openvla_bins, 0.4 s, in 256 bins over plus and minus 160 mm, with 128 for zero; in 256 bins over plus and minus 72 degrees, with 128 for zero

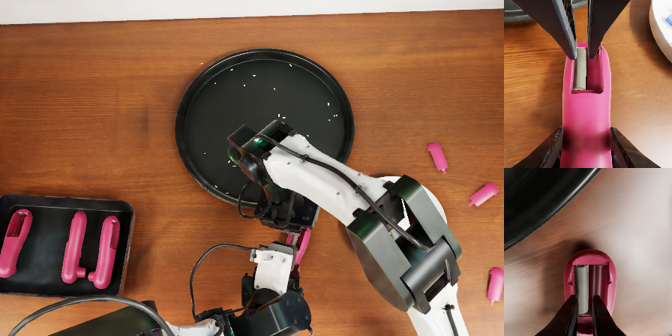R 78 111 904, 21 57 79, 93 14 -35, 10. L 63 180 886, 37 -41 83, 93 17 -34, 31. Camera 925, -3 -37 -93

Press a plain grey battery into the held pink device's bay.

128 128 127 128 128 128 28 128 128 128 128 128 128 48
